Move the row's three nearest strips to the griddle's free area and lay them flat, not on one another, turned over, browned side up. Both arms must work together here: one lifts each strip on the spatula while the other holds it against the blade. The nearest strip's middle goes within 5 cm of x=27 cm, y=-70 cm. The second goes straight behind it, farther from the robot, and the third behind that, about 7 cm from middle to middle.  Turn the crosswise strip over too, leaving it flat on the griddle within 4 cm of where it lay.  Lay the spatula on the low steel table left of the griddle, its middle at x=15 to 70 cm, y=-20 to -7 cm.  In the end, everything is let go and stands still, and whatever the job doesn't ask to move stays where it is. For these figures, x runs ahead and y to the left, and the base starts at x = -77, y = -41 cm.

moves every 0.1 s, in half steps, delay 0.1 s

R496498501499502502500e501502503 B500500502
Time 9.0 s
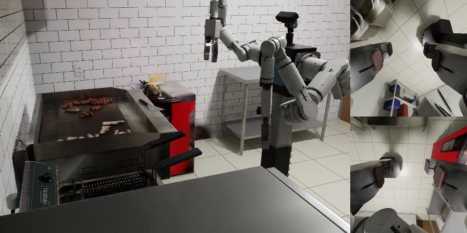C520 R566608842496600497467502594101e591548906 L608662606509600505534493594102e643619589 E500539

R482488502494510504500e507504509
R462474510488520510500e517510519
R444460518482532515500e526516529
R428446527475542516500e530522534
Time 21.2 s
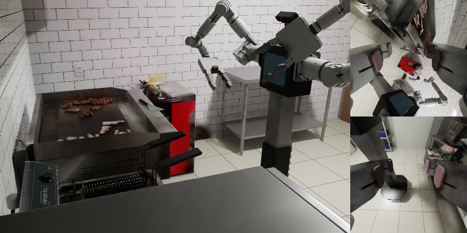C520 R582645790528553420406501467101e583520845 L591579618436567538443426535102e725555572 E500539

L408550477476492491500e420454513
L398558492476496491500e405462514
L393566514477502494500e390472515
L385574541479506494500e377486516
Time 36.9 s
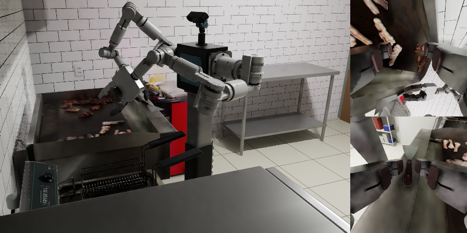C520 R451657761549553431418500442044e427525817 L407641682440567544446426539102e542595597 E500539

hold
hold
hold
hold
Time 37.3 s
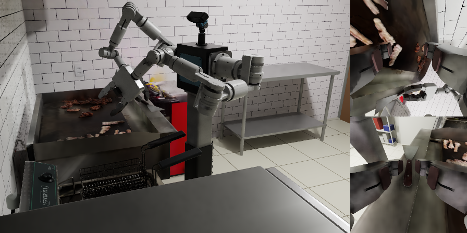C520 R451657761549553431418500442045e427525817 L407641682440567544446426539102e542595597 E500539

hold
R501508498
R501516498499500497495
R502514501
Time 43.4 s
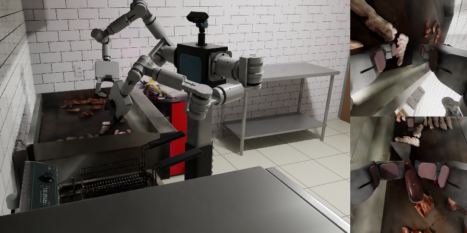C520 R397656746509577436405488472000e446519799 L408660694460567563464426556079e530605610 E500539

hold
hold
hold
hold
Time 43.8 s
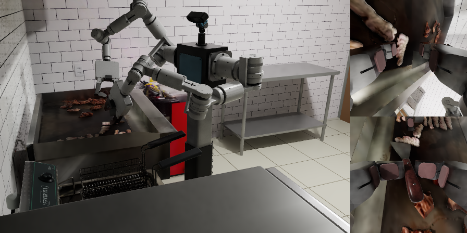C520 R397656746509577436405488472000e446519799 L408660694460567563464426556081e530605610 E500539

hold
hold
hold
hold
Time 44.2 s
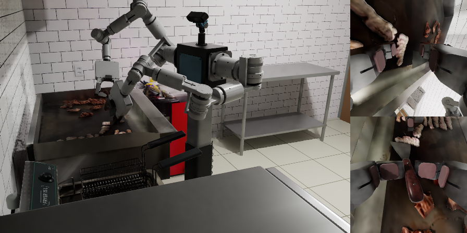C520 R397656746509577436405488472000e446519799 L408660694460567563464426556080e530605610 E500539

hold
hold
hold
hold
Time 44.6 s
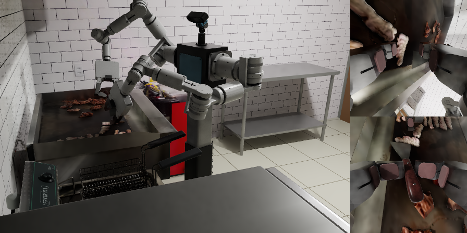C520 R397656746509577436405488472000e446519799 L408660694460567563464426556080e530605610 E500539

hold
hold
hold
hold
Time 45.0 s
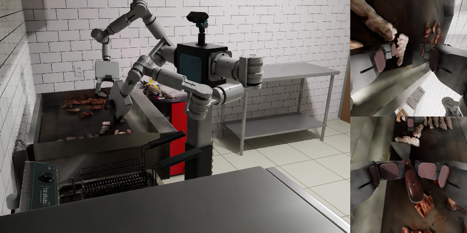C520 R397656746509577436405488472000e446519799 L408660694460567563464426556081e530605610 E500539

hold
hold
hold
hold
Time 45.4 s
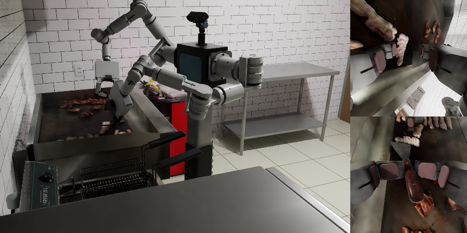C520 R397656746509577436405488472000e446519799 L408660694460567563464426556080e530605610 E500539

hold
hold
hold
hold
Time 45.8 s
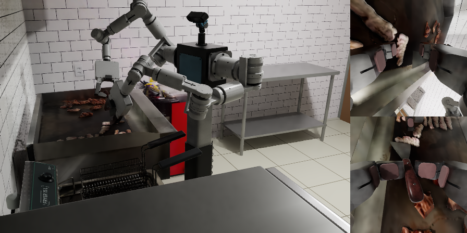C520 R397656746509577436405488472000e446519799 L408660694460567563464426556081e530605610 E500539

hold
hold
hold
hold
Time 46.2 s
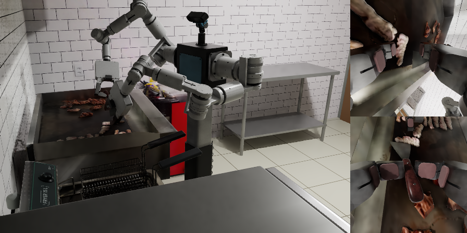C520 R397656746509577436405488472000e446519799 L408660694460567563464426556080e530605610 E500539

hold
hold
hold
hold
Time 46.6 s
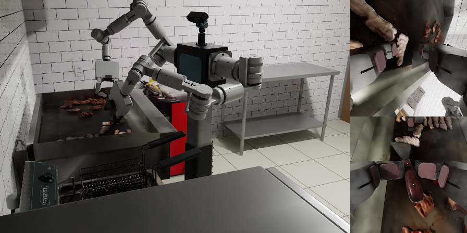C520 R397656746509577436405488472000e446519799 L408660694460567563464426556080e530605610 E500539

R507508493506500495500 L504506501
R512516486511500488500 L508510503501502498500
R508526488507500493500 L505510503
R502534494 L499510504
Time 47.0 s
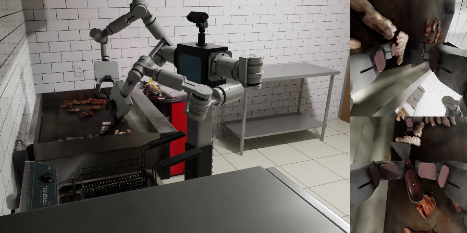C520 R397658744512578439404493472000e446521796 L409661695461567563464426556082e530606610 E500539

R503528495 L498508506
R505522493 L499506509
R502512489 L498504511
R503504485 L498504511
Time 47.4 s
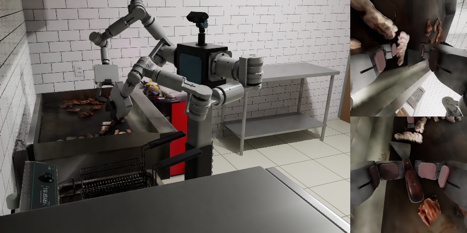C520 R398663742512579440404494472000e444523794 L408663696461567563464426556080e530606610 E500539

R505500486 L491502516
R503500488 L482500519
R500500500 L481500528
R498498513 L483500532
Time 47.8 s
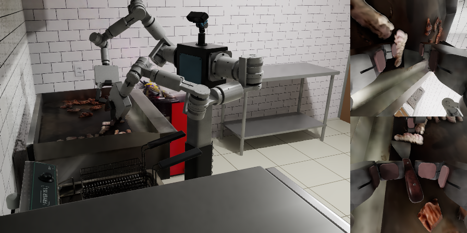C520 R399663740513579440404494472000e445523793 L406663700461567564464426556080e528606613 E500539

R496498517 L489500534
R496500517 L493500534
R496490517 L495500528
R496480517 L497502522
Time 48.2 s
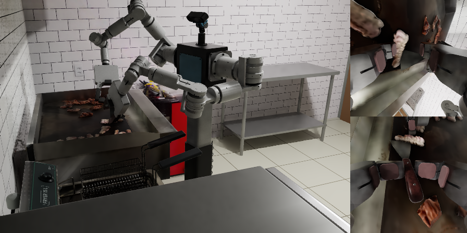C520 R398663743513579440404494471000e444523794 L404663706461567564464425556081e525605617 E500539

R496478509 L499502512
R499480502
R502482494 L499500497
R502482489 L501500496
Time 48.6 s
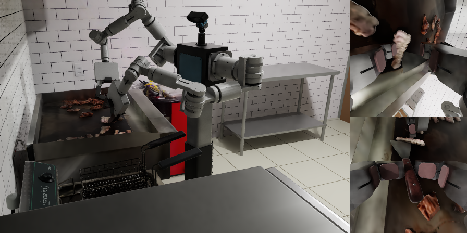C520 R398659745513579440404494472000e445522796 L403663708461567564464425556081e524605618 E500539

R503486485
R502488482 L499500497
R505490479 L501500496
R505494479 L502500494
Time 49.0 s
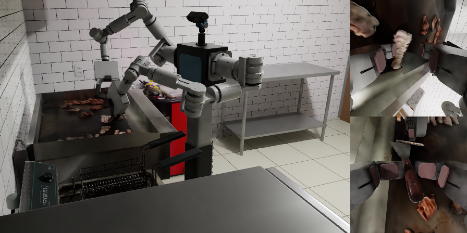C520 R398657742513579440404494472000e448521795 L403663708461567563464425556081e524605618 E500539

R505496479 L502500494
R505496479 L501500491
R506496477 L502500489
R506498477e505494503 L503500488
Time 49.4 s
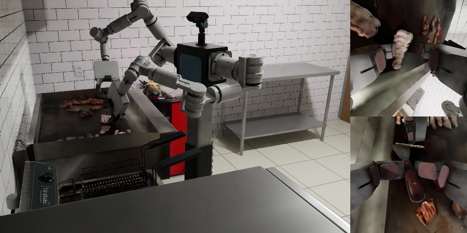C520 R399655738513579440404494472000e450521793 L403662707461567564464425556081e525605617 E500539

R503498485e503492509 L504500483
R502496489 L505498479
R499490502 L508496471
R498484513 L512494469
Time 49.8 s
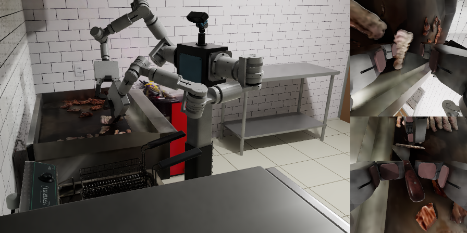C520 R400655735513579440404494472000e451520794 L404663703461567563464426556081e526605615 E500539

R495480521 L514486469
R493480524 L514478469
R494484527 L510466471
R494486527 L505458475
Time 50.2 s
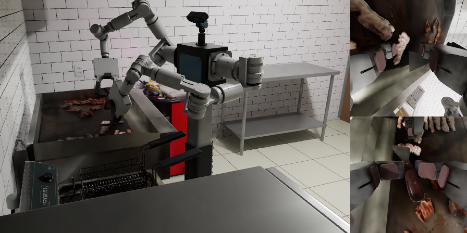C520 R399651739513579440404494472000e451518796 L407660696461567564464426556081e528605612 E500539

R496492517 L500474486
R498498503 L499492494
hold
hold
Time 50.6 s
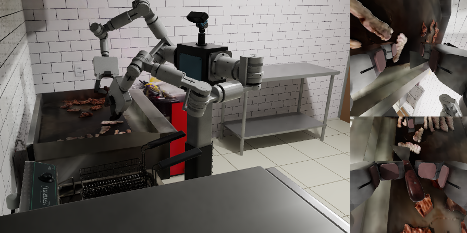C520 R398649742513579440404494472000e451517798 L408655694461567564464425556081e529602611 E500539

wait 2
R508508503496506502500 L494506501500502500500
R517516507491512503500 L489514505500506500500
R522522510488516504500 L485520507500508500500
R526526511487520505500 L483524510500508500500
R528526509488518504500 L485520507500506500500
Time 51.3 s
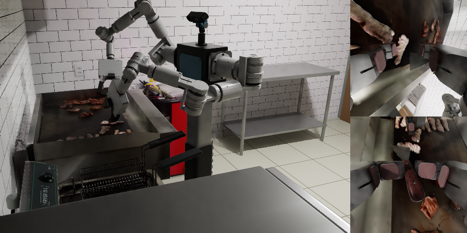C520 R402653743505575434402489481000e453515802 L406658694464567565467426558081e526602615 E500539

R523518509489514502500 L487516508500506500500
R511510505494508501500 L492508504
R503502502
hold
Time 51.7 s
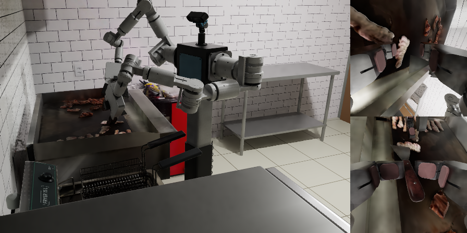C520 R406657745498571429401487490000e453513807 L403662696466567566469426559081e521602621 E500539

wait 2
R499520494502504494500 L509508511
R497542491503506488500 L517514524
R500540493503502492500 L515514517
R500526493 L505512506
